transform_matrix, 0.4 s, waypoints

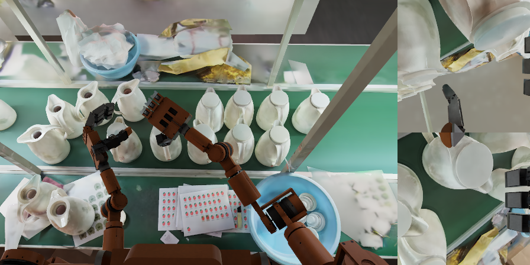R 579 114 255, 9 -19 -98, -100 1 -10, 89, tips -130 -41 141, -192 -140 128, -171 -171 124, -145 -197 111. L 572 285 285, 42 -88 -22, 66 46 -59, 115, tips -131 43 141, -208 171 112, -182 201 110, -153 225 99. Camera 27 -47 1271, 47 2 -88, 1 -100 -2
right matrix: -0.033 -0.995 0.094 0.579 -0.981 0.014 -0.191 0.114 0.189 -0.099 -0.977 0.255; gripper: 0.089; thumb: -0.130 -0.041 0.141; index: -0.192 -0.140 0.128; middle: -0.171 -0.171 0.124; ring: -0.145 -0.197 0.111
left matrix: -0.622 0.660 0.421 0.572 -0.106 0.462 -0.881 0.285 -0.776 -0.592 -0.217 0.285; gripper: 0.115; thumb: -0.131 0.043 0.141; index: -0.208 0.171 0.112; middle: -0.182 0.201 0.110; ring: -0.153 0.225 0.099

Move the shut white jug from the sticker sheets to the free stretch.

right matrix: -0.034 -0.994 0.101 0.574 -0.980 0.013 -0.201 0.104 0.198 -0.106 -0.974 0.277; gripper: 0.088; index: -0.192 -0.140 0.129; middle: -0.171 -0.171 0.123
left matrix: -0.617 0.660 0.428 0.571 -0.106 0.470 -0.876 0.287 -0.780 -0.586 -0.220 0.287; gripper: 0.114; index: -0.207 0.170 0.112
